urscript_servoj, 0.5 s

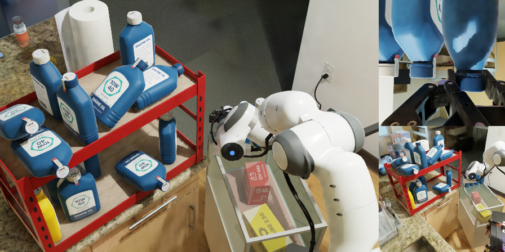R joints -48 39 0 -98 -134 149 147, 507 -627 83, 29 -88 -38, 95 31 0, 39. Camera 198 617 1315, 24 -65 -72, -94 -35 0
servoj([-0.8323, 0.6829, 0.0013, -1.7114, -2.3309, 2.5970, 2.5650])
rq_move(144)

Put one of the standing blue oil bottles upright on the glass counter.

servoj([-0.8417, 0.7141, 0.0089, -1.6450, -2.3617, 2.6093, 2.5560])
rq_move(254)
